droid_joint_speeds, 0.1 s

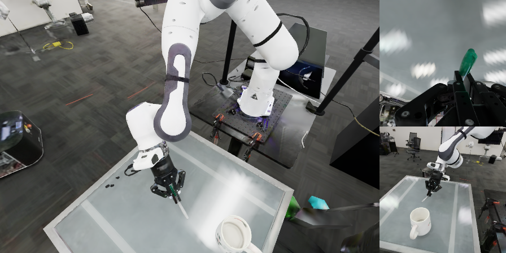R joints -57 50 46 -115 16 152 -106, 623 -12 57, 22 61 -76, -94 34 0, 11. Camera 756 150 686, -51 -40 -76, -61 79 0

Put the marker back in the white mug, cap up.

[0.06, -0.09, -0.03, -0.02, -0.02, -0.01, 0.09, 0.99]
